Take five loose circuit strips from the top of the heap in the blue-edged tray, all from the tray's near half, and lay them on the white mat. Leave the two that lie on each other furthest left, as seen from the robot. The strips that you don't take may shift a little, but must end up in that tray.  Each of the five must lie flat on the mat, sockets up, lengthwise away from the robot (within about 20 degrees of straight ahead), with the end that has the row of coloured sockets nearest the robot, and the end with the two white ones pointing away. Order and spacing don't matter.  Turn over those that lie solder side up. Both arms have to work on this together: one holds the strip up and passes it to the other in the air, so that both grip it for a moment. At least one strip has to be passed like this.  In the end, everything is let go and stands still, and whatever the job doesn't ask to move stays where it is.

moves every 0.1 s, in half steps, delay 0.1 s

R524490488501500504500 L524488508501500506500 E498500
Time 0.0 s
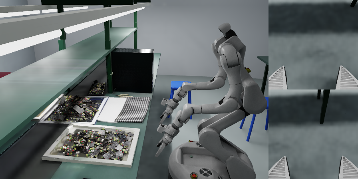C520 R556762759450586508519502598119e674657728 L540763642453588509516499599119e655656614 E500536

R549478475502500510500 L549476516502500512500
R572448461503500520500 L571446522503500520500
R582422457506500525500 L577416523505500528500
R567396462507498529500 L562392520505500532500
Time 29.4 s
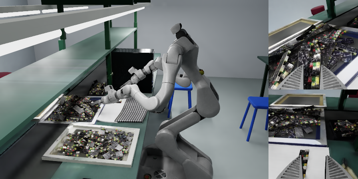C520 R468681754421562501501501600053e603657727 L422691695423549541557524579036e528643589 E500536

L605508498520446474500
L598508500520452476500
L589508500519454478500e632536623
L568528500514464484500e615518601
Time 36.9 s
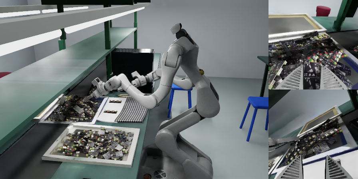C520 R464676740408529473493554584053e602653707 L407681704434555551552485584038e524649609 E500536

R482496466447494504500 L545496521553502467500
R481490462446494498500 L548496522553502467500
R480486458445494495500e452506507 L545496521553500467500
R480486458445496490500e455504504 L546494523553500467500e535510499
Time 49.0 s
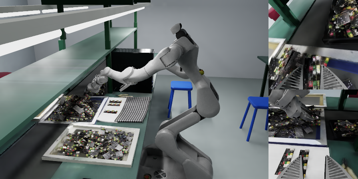C520 R468680754421562501501501600051e610651756 L394694753448568552585544529038e487610644 E500536

L553480458510476493500
L564492447512470492500
L586506435516464489500
L597508432517460487500
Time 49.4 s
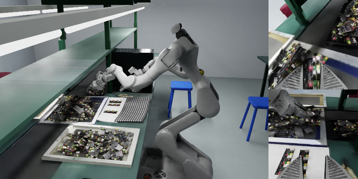C520 R468680754421562501501501600051e610651756 L403684745439564547578538550038e494625634 E500536

L601516439517462487500
L598518450517466487500
L592518450518466489500
L587518449518466489500
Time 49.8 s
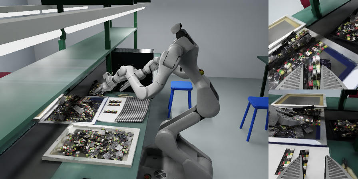C520 R468680754421562501501501600051e610651756 L419684732432563537563525574038e515645632 E500536

L598526442522462488500
L604530432523456487500
L605540431523454487500
L602548432523454487500
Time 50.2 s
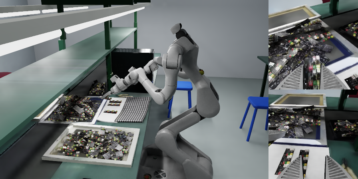C520 R468680754421562501501501600051e610651756 L437688719426563526540510591038e544655635 E500536

L571562457516470489500
L540572479509486493500
L513556488502494499500e511504472
L505542495e495506474
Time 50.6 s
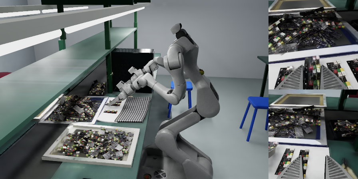C520 R468680754421562501501501600051e610651756 L449699711426565518523499597038e564657635 E500536

L499520498
L498504501
L498496501
hold
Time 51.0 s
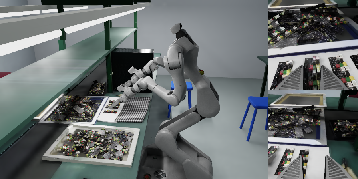C520 R468680754421562501501501600051e609651756 L450703711426565517522499597038e563657632 E500536

hold
R474502489 L498498501502500499515
R446502478498500501500 L498498501502500499515
R407496466e407518501 L498472499500500500509
R383494460497502505500e387516498 L499448498
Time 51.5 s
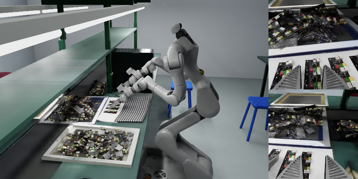C520 R462682750422563500501501600051e602653754 L449702711426564518522499597051e563657631 E500536

R367490462498502507500 L491424474501510502500
R365490461498502507500 L482412449501518502500
R365492461500502506500 L477436434499518504500
R364494459500502506500 L480460437501520504500
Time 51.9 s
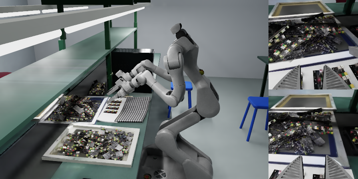C520 R439685740421562499501503600051e581655751 L446687704426563524529498596051e560658627 E500536

R368498458497502505496 L478478427501522504500e467498389
R371498455497502505500 L475480418500524506500
R396496463 L471486412498526507496
R422492472497502505500 L476494415497526505500
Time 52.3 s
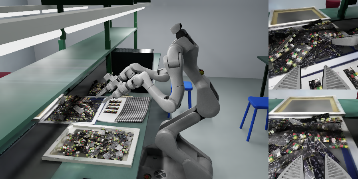C520 R416688731421561500503504600048e562653745 L441681690429560537544497590051e555656607 E500536

R457492487 L484500434499520504500
R481492493 L492502455499514502500
R493494498 L500508479498508501500
R493494498 L502506493e496488478
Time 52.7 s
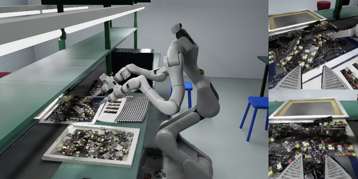C520 R409688729420560500504505600048e556651742 L437680678432558545555499584047e553650587 E500536

R493494498 L502504501e497494488
R493494498 L499504498
R498496499
hold
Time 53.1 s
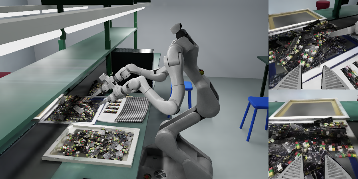C520 R408687729420559500503505600048e555650742 L437681677433558545555499583047e552648585 E500536

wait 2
R485512500498500494500
R471526502495500489500
R465532499492500488500
R463534500493500490500
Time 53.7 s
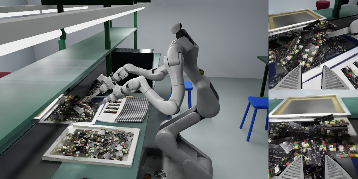C520 R404691729422563499504507600048e551648741 L437681677433558545555499583047e552648585 E500536

R470524498496500493500
R477514500
R481512499
R482514501
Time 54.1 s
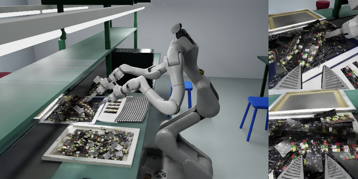C520 R399696729425566497504509599048e544645740 L437681677433558545555499583047e552648585 E500536

R490508501500500500495
R496500501500500500495
R500500500499500498494
R500500500499500498494
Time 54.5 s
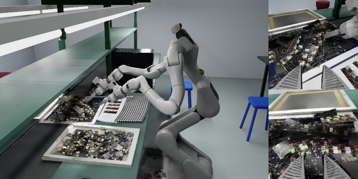C520 R397697729425566497504509599043e543644740 L437681677433558545555499583047e552648585 E500536

R502502499500500500494
R502502501500500500494
R502504501500500500495
R502504499499500498495
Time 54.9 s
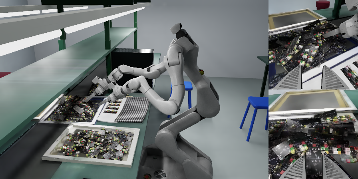C520 R397697729425566497504509600037e542643740 L437681677433558545555499583047e552648585 E500536

R502504499499500498507
hold
hold
hold
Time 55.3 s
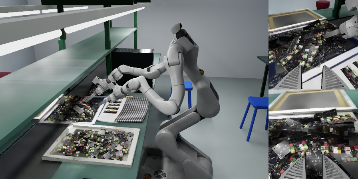C520 R397697729425566497504509600037e542644740 L437681677433558545555499583047e552648585 E500536

R516494500 L509490502507504494500
R531486500 L518480503511508489500
R536484502 L521478502513510488500
R534484503 L522476506513510488500
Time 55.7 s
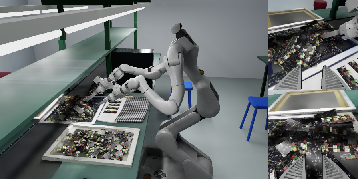C520 R400695728425567496504510599037e544645740 L439679678437559551558492581047e552648584 E500536

R519464503 L522478504513510486500e488486480
R509448502 L522478506513510486500e485482475
R524428496513486511500 L515480496509508489500
R543412492526472520500 L518480497511508489500
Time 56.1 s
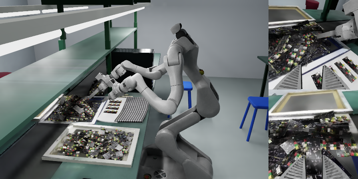C520 R405686728425566496502508600037e547646743 L444674679447559561562478575047e550646581 E500536

R569432495535462521500 L524476504515510486500
R576446498539460520500 L526476505516512483500e484476471
R579450499543460519500 L528472503516514483500e480468464
R576448498543460521500e571454630 L519470495517512485500
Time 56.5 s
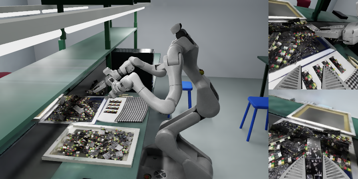C520 R418672725418556489476484596037e559646760 L450669681458556572565463567047e548643578 E500536

R576446496543458521500e569434630 L528466503518514483500
R575442500543458519500 L532468504519514480500e478464467
R572436499541458520500 L529466500517514481500
R575438494540456518500 L527466499518514483500
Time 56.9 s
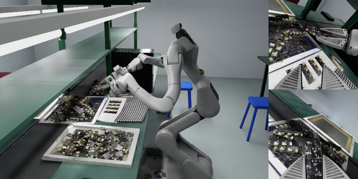C520 R432663722416550480456457579037e571636782 L455663682471551581565448555047e544638572 E500536

R576440491538454516500 L529464500520514482500e480458466
R576442491536454517500 L532464502519514480500e481450462
R565450494529462515500 L529470498519514480500
R559468494524468510500e560418523 L529468500520514482500
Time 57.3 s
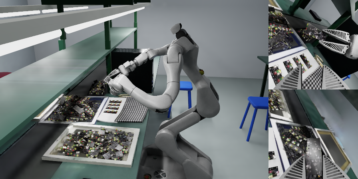C520 R448649720418546464442432545037e586612799 L462654683488539591561430538047e540629566 E500536

R548476493517474508500e556462501 L528466503520514482505e476460480
R560512485512476499500 L532466504519516480505e473452476
R564522482512476497500 L525464499517514481500
R566520482512474497500e561550473 L525462501520514482500
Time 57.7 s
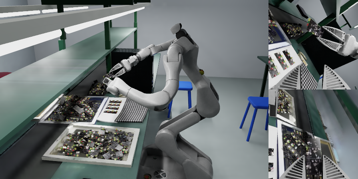C520 R454638719420543457444422527037e596603800 L469648684503526597553418520051e536623563 E500536

R570518483510472499500e561578464 L530460502520514482500e473468493
R557498488505476503500 L532464502520514482500e472460489
R560478485508470508500 L525464499520514482500
R568462483512462513500e525550472 L525462501520514482500
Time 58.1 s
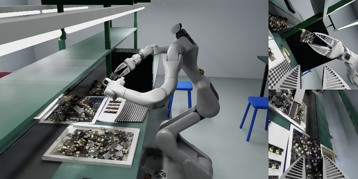C520 R465636717429545446442419509037e604612796 L476640685516509598542409502051e530618562 E500536

R576458483513458517500e516548475 L528460503520514482500
R571442487513456523500 L532460504520516482500e468478505
R577440485513454525500 L530462504520516482500e466474503
R581438484513454525500 L520458499520512484500
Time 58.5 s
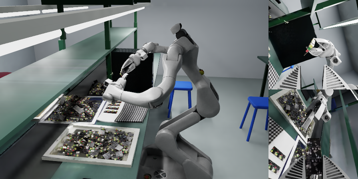C520 R479629714440543433452413488037e607618792 L483634687526494596529405486051e526617564 E500536

R585434485514452529500 L525454501522514481500
R589432484517450531500 L530458504522514481500e473500516
R572440484519454530500e452478522 L528460505520514482500e473494514
R553450483518460528500e444472522 L521460502519512484500
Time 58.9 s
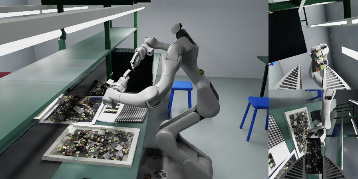C520 R497616711458540419476408467037e603615795 L489626687533475591513406470051e521617566 E500536

R515464486514474521500 L521460502519512484505
R488480487510486514500 L526464503519514484505
R479492491507494509500e463492508 L517480502510508491500e482494509
R482496495504498505500e466514499 L506490500e485480498
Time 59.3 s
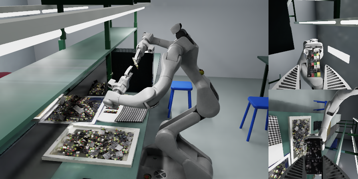C520 R502610708469542415496410457037e594609799 L494619688537460584500410457055e517619570 E500536

R487492497 L497494497
R498494499 L499496498
L500496500
L500496500
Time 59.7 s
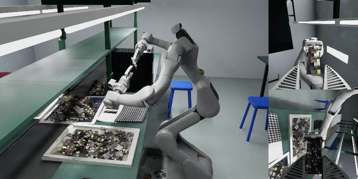C520 R499609707468543415498410456037e590611799 L494619688537459583498410457056e516617570 E500536

hold
hold
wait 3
L510490520501502498500
L519480540503502497500
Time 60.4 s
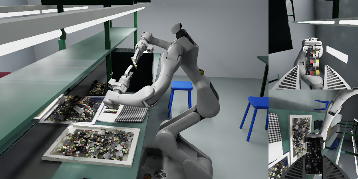C520 R499609707468543415498410456037e590611799 L494618689537458583498410456056e516617570 E500536

L525476545
L522478542501502498500
L515482533e490496503
L512486528e490488501
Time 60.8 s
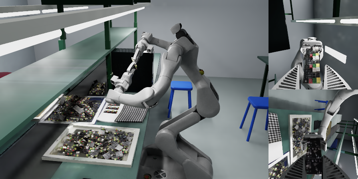C520 R499609707468543415498410456037e590611799 L499614697538456582495411455056e516620572 E500536

L502492514501498502495
L499498502500498500495
L498500501500500500494
L498502501498500501494
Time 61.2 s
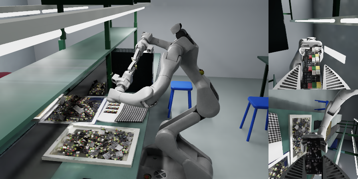C520 R499609707468543415498410456037e590611799 L500612700537456582495411454050e514619572 E500536

L500502500498500501494
L500502500500500500494
L500500500500500500494
L500500500500500500494
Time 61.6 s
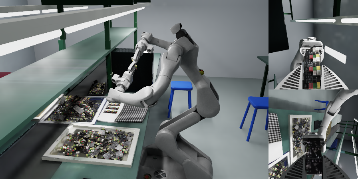C520 R499609707468543415498410456037e590611799 L500612700538456582496411455040e514618572 E500536

L499500498500500500494
L499498498500500500495
L500498500500500500495
L500500500500500500507
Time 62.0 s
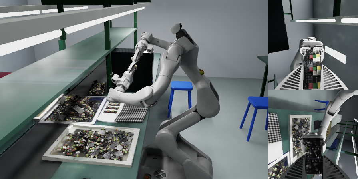C520 R499609707468543415498410456037e590611799 L500612700538456582496411455039e514618572 E500536

hold
hold
hold
R500500500500500500514
R500500500500500500514
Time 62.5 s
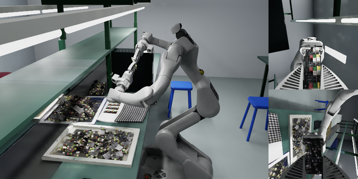C520 R499609707468543415498410456039e590611799 L500612700538456582496411455039e514618572 E500536

R500500500500500500510
hold
hold
hold
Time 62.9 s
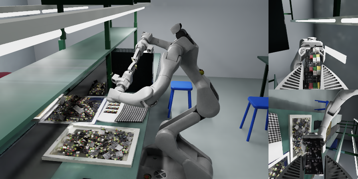C520 R499609707468543415498410456051e590611799 L500612700538456582496411455039e514618572 E500536

hold
R504494513 L495504491
R509488525 L493510481
R516484556 L481528470493496504500
R522482579e508500498 L473542464485490506500
R521492590e508498500 L467560470474484518500
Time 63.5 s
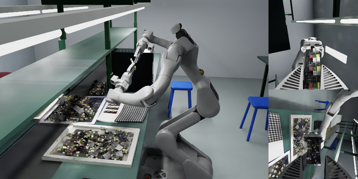C520 R502605715468543415499411455051e591610799 L497615695537459583498410456039e515616570 E500536

R517496591 L466574481465480531500
R513500575 L467576484464480541500
R508504558 L469572486467484546500
R504502530 L470572488473484551500
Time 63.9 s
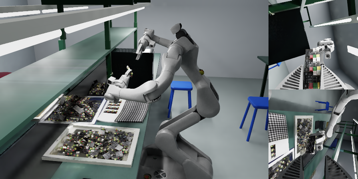C520 R505604731468542415499410456051e593608799 L490627691531486594523405478039e520604562 E500536

R501502510 L469568486475484553500
L471570485477484550500e545472475
L473570487478482548500e556494476
L480574489482480540500
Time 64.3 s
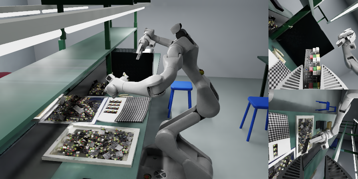C520 R506604734468543415498411455051e594606800 L481638688520512597560420498039e527595557 E500536

L484576488483478536500
L482576486484472533500e594552478
L480578487484466531500e607568481
L473570487485458527500
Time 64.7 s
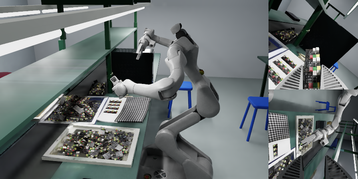C520 R506604734468543415498410455051e594606800 L475652685497528596579442520039e541599553 E500536

L469566486484454523500
L473560487483456515500
L476550488484458509500
L476542490483462505500
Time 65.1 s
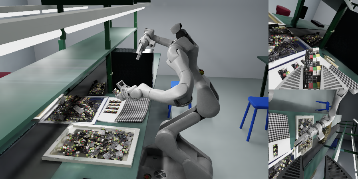C520 R506604734468543415498410455051e594606800 L469666682464538585575458551039e559609552 E500536

L476536490484464502500
L476534490484466500500e512548522
L475530492482468501500e501556527
L473526493482470501500
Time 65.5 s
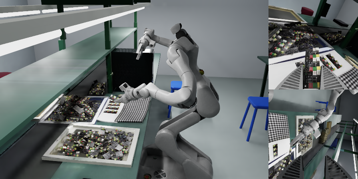C520 R506604734468543415498410455051e594606800 L465676679444548567559467573039e563616555 E500536

L471522492481470499500
L468524490479470500500
L465522493477470500500
L465514493482474501500
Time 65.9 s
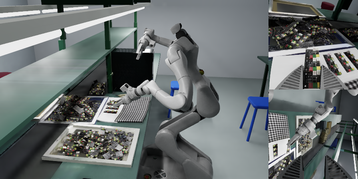C520 R506604734468543415498410455051e594606800 L462684677433559545541478589039e559630564 E500536

L465506495487478504500e497578580
L476514494486482502500e514570579
L485520498487484499500
L481526497488486501500
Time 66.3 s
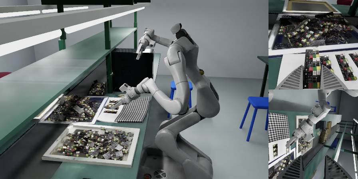C520 R506604734468543415498410455051e594606800 L458689675428564528528489596039e558644578 E500536

L479534493486486502500e519544576
L483548492488488501500e535536565
L499562504496492499500
L501550502
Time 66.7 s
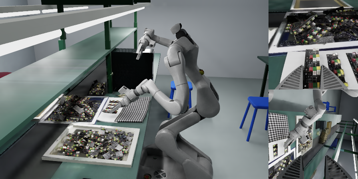C520 R506604734468543415498410455051e594606800 L455697674425565516520498598039e561651590 E500536

L498534499e528506517
L498516499e528506517
L504510501
hold
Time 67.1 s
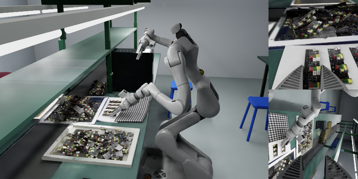C520 R506604734468543415498410455051e594606800 L455703674425565515518498598039e564652592 E500536

hold
hold
hold
hold
hold
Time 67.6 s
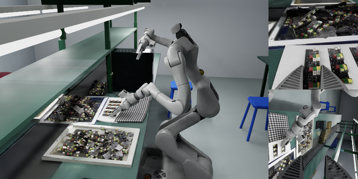C520 R506604734468543415498410455051e594606800 L455703674425565515518498598039e564652593 E500536

L499500498498500501515
L500500500498500501515
L500500500500500500509
hold
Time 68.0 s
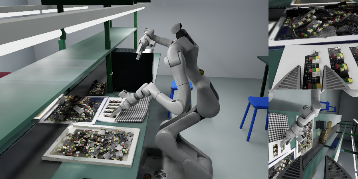C520 R506604734468543415498410455051e594606800 L455703674425565515518499598051e564652593 E500536

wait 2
L500492500
L500486500
L504456499e529510531
L508426500e539514549
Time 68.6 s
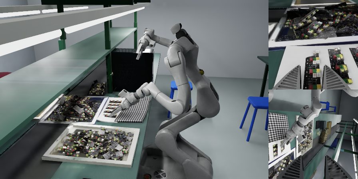C520 R506604734468543415498410455051e594606800 L455700674425564514518499598052e565653594 E500536

L524422504
L529422498
L529442498e540506547
L524460497e542502546
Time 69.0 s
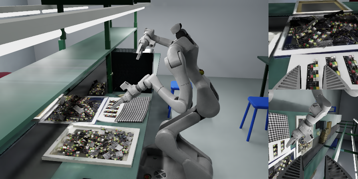C520 R506604734468543415498410455051e594606800 L458685673425564514518500598052e571655602 E500536

L519484503
L509496504
hold
hold
